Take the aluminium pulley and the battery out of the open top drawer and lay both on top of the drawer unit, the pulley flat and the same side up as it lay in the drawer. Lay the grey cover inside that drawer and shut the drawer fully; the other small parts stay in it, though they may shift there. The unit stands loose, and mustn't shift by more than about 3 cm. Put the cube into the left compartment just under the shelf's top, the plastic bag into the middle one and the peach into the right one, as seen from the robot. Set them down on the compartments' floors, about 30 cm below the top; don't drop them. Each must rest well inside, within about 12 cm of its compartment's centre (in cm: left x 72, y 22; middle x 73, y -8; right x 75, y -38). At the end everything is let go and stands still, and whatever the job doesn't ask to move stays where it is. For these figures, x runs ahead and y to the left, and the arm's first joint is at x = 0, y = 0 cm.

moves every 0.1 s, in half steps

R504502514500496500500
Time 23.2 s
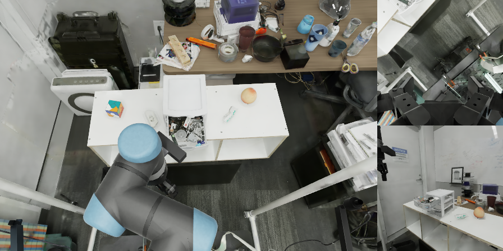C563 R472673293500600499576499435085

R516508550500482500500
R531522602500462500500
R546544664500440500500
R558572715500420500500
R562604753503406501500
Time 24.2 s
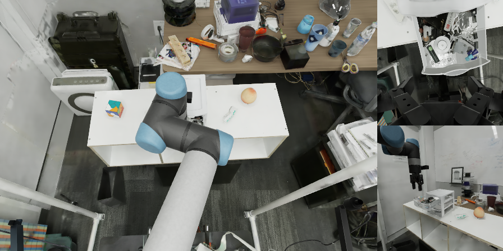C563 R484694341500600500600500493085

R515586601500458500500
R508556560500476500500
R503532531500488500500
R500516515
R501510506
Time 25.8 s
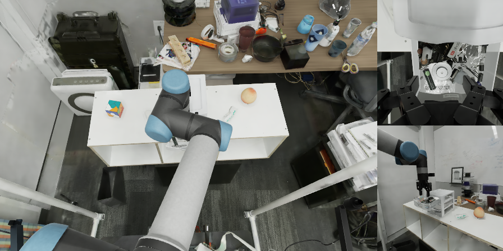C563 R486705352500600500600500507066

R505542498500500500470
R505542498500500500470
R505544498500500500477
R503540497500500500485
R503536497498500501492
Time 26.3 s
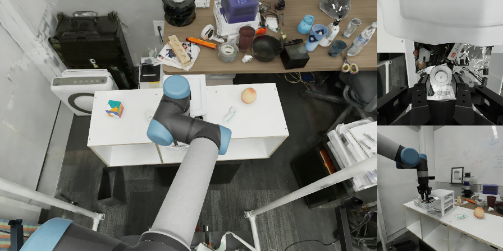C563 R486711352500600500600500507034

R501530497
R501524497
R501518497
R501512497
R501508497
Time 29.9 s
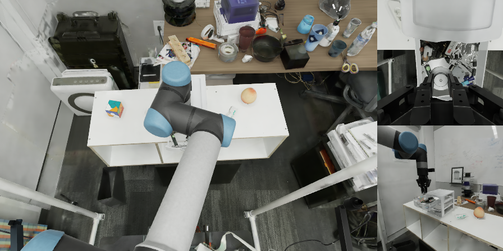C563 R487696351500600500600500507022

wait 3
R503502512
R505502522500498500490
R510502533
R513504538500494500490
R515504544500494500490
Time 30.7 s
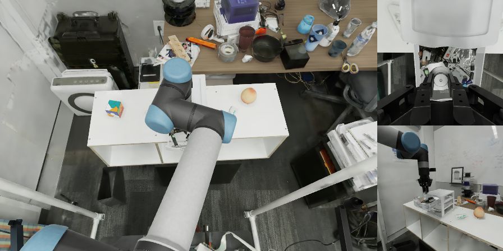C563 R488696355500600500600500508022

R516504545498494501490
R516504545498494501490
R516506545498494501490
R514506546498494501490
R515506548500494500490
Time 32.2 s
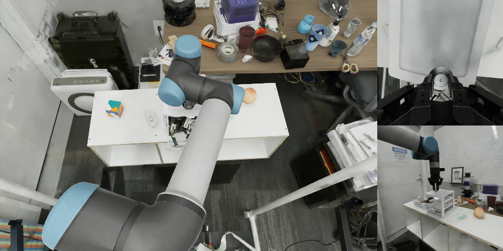C563 R494695375500600500599500517022

R511508530
R511510528
R509514525
R507520521
R505520515
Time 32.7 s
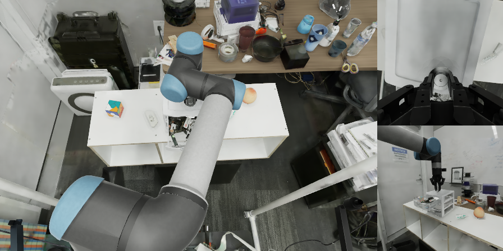C563 R496696379500600501598500519022

R505520511
R503518507
R502516505
R502512504
R501510502
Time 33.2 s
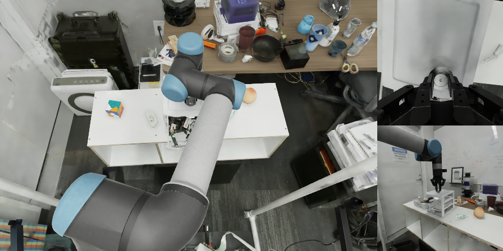C563 R496698380500600501598500519022

R501510502
R500508500498498501514
R502508499498498501514
R502506499498498501514
R502504499498498501514
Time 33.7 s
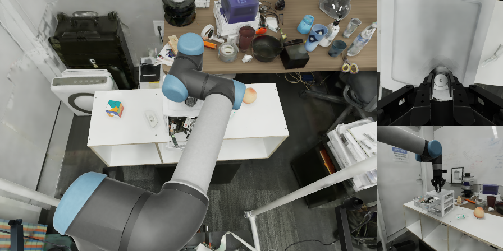C563 R496699380500600500598500519029

R502490499500500500510
R500478500
R500466500500500500492
R500456500500500500492
R500460500500500500494
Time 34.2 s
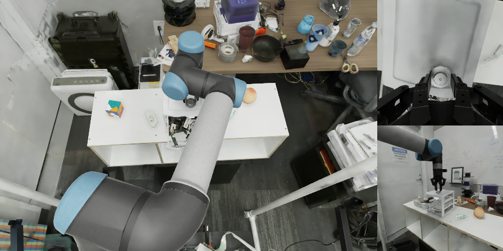C563 R496697380500600499598501520031

R500468500502500499495
R500476500
R500482500
R500486500
R500486500
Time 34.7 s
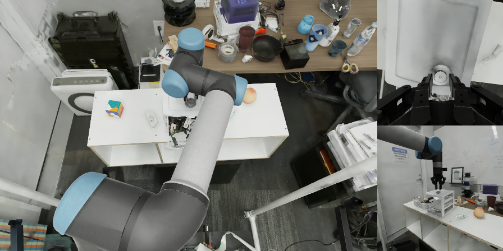C563 R496695380500600499598501520028

R500488500
R500492500
R500494500
hold
hold
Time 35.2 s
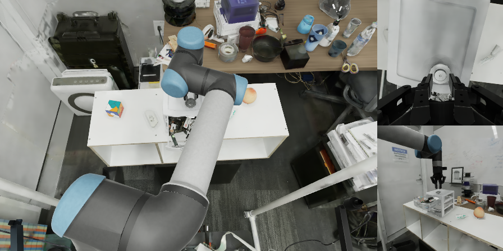C563 R496693380500600500598500520028

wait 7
R495508478497498503500
R478522427492488517500
R455538358486478533500
R430552297483470545500
R414556271485468553500
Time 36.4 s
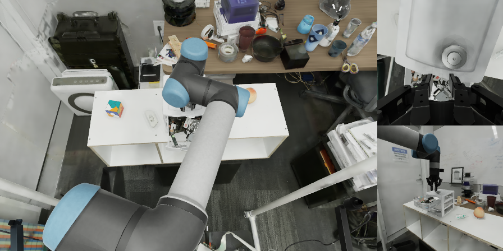C563 R492697366490599495596511527028

R427544316489476543500
R437536351493482534500
R459522404497488521500
R476512443499494513500
R488506468499496507500
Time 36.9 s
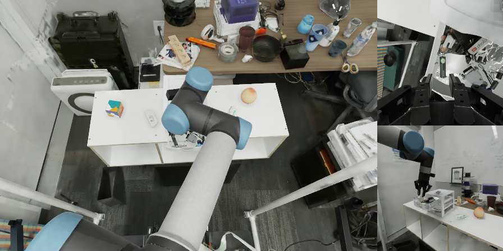C563 R483702346474596489589528535028

R494502483
R498502490
R499500494
hold
hold
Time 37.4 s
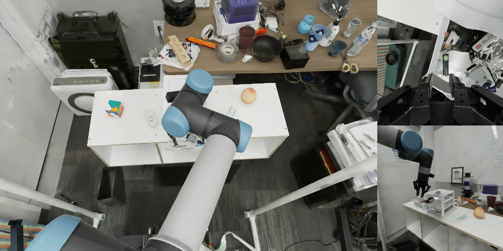C563 R483702344473596489589529535028

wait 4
R501512502502500499500
R500524500503498497500
R500534500502498495500
R499542498504496494500
R499546498503496492493
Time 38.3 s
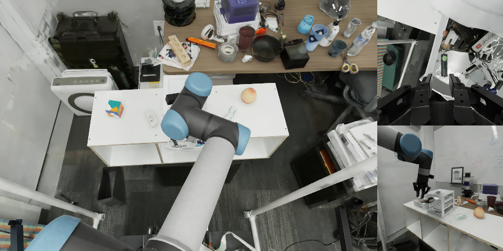C563 R483705344475596490589527536028

R499550498503496492493
R497552497502496495493
R495554498
R495550498
R493544499
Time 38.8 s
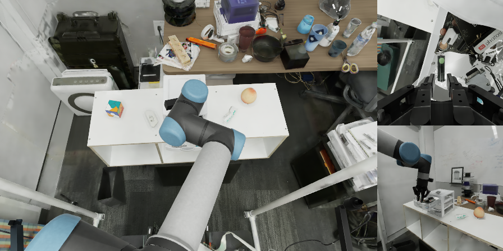C563 R483712343477597491589524538021

R495536498
R495528498
R497520499
R497514499
R498510501
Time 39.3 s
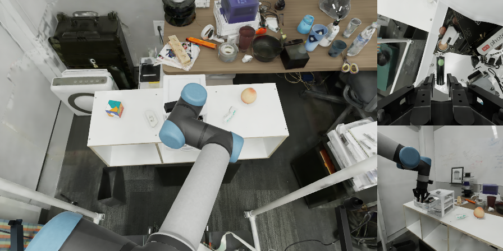C563 R482715343477597491589524538021

R498508501
R504508505503500488500
R511508506509500476500
R514508507513500470500
R516506506514500467500
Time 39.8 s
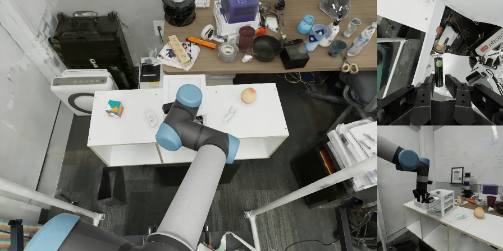C563 R483717344485599493590517539021

R514502507514500472500
R511500506511500475500
R508498503508500483500
R505496502504500489500
R503496501502500495479
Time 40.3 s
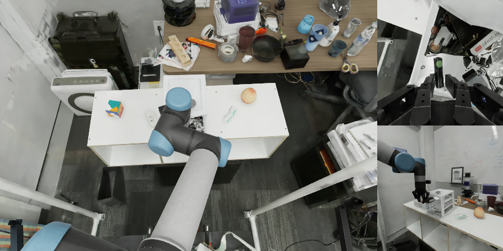C563 R484717344496600498592505540021

R503496501501502497479
R502496499502502499479
hold
R500496500500500500484
R500498500500500500487
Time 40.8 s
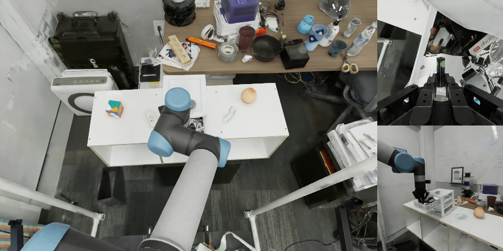C563 R484717345497600499592504539013

R501488497500500500487
R501478497500500500487
R501468497
R502460499
R502456499
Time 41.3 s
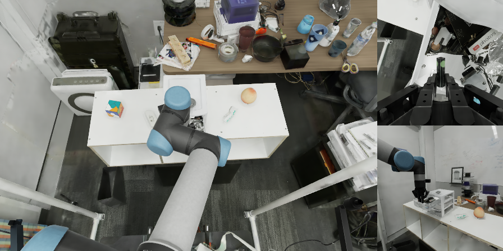C563 R484715344497600498592504540013

R503452501
R503448503
R505448502
R505446502
R505446502
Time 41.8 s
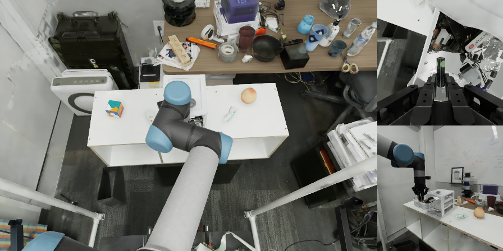C563 R485709344497600498592504540013

R505446502
R506446504
R506448504
R506448504
R505458502
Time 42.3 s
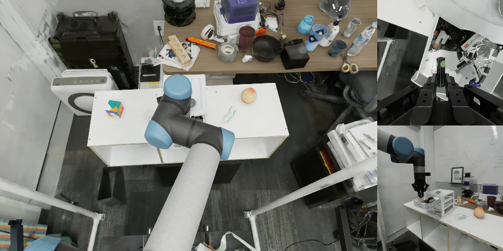C563 R485703345497600498592504540013

R505468502
R503476501
R503482501
R503486501
R503490501
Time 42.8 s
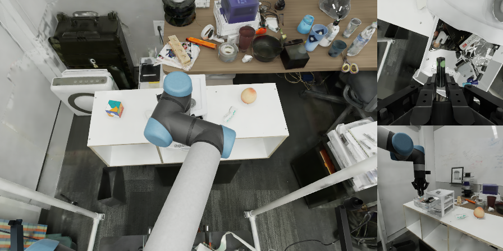C563 R485700345497600498592504540013

R503492501
hold
hold
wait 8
R498504510500502500490
R497504521499506498490
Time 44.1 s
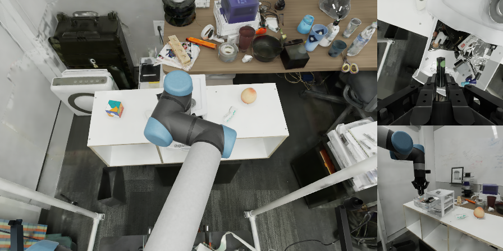C563 R486699345497600499592503539013

R494504531499508498490
R492502541499510498490
R492500545499512498490
R491500548500512500490
R491498548500512500490
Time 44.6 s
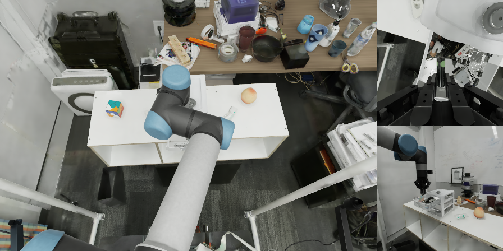C563 R485699351497600499594503534013

R491498548500512500490
R491500548501512497490
R491500548501512497490
R491500548501512497490
R492500550499512498490
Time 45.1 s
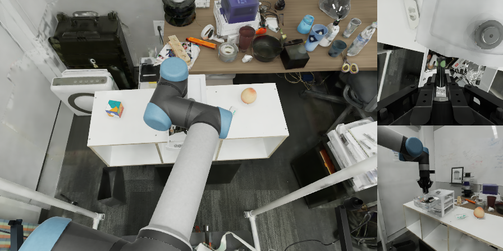C563 R483699358498600499596502529013

R492500550499512498490
R494500549499512498490
R494500549499512498490
R493500547499512498490
R491500548499512498490
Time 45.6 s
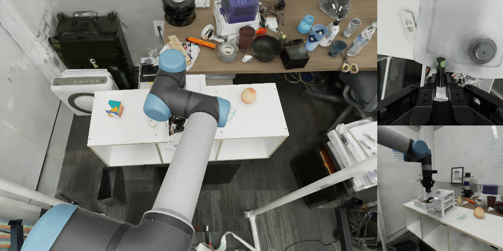C563 R482699365499600499597501523013

R491500548500512500490
R491500548502512499490
R491500548502512499490
R491500548501512497490
R491500548499512498490
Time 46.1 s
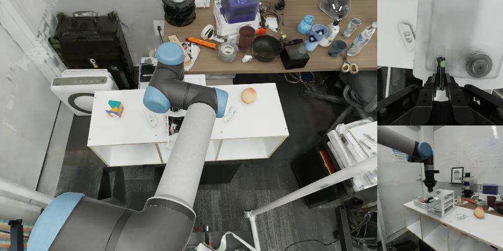C563 R481699372499600500599501516013

R493502547499512498490
R492504545499512498490
R494504536499510498490
R495510528500508500490
R497514521
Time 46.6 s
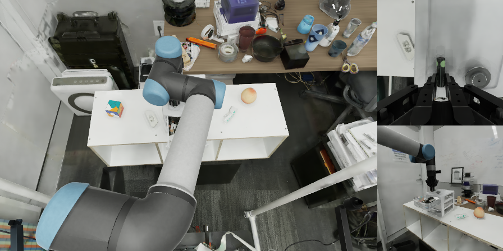C563 R480700378500600500599500511013

R498516514
R498516510
R498512505
R499508503
R498506501
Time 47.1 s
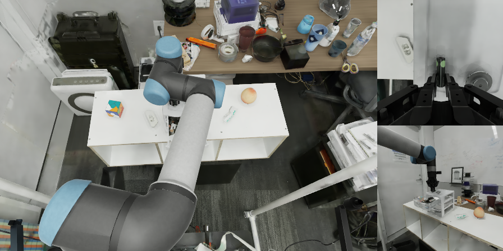C563 R480701379500600500599500510013

R498506501
R497506499497500499514
R499506498497500499511
R499506498497500499511
R499504498498500501511
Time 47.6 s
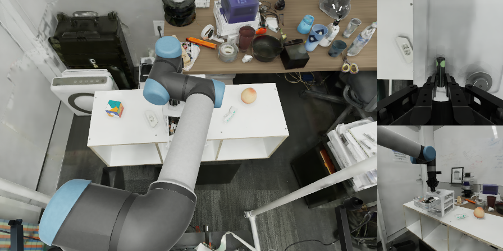C563 R480701379500600500600500510020

R499494498498500501512
R500482500
R500470500500500500511
R501462502500500500511
R501454502502500499519
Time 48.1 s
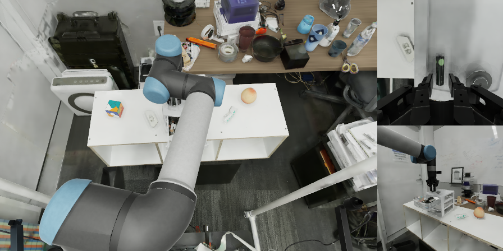C563 R480700379500600499600500510029

R501450502502500499518
R500456500502500499513
R500466500502500499509
R500474500
R500480500
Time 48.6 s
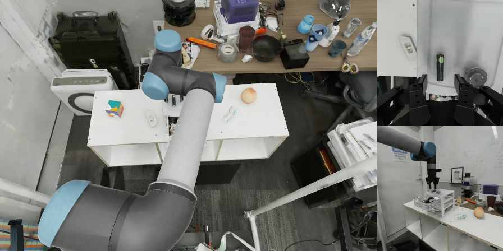C563 R480696379500600499600500510044

R500484500
R501486502
R501486502
R501490502
R500494500
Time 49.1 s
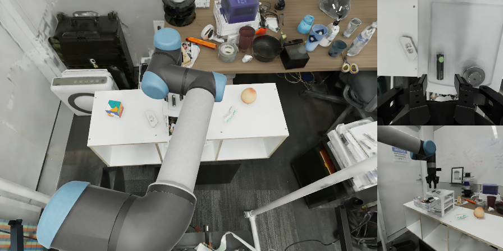C563 R480694379500600500600500510044

hold
hold
hold
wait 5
R459506507499494498500
R365512517502482495500
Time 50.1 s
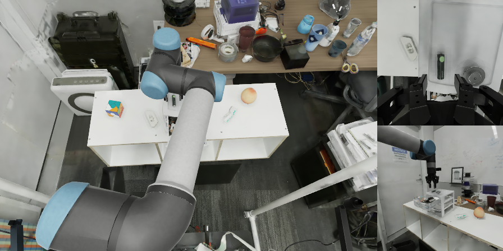C563 R478694379500600500599500511044

R271518523502472490500
R290516521502474490500
R293516513503474492500
R358512507502482495500
R409508504501488497500
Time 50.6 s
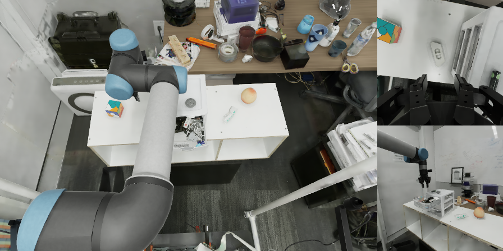C563 R450696382504600501597496523044

R451506503499494498500
R475504503
R488502503
R495502502
hold
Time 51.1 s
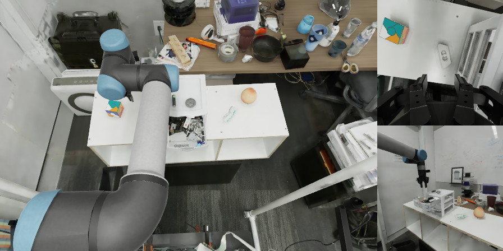C563 R445696382505600501597495525044

hold
hold
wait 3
R504522505502498499500
R508576518503490497500
R513646529504482494500
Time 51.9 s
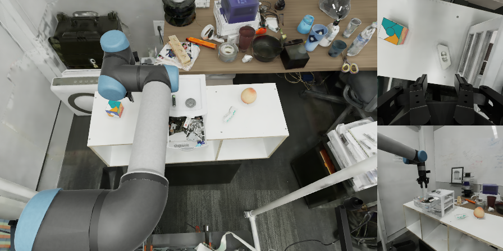C563 R445699383505600501596494526044

R518708534503476492500
R520734528502472490500
R517708519503476492500
R512652508501482493500
R507594501500490496500
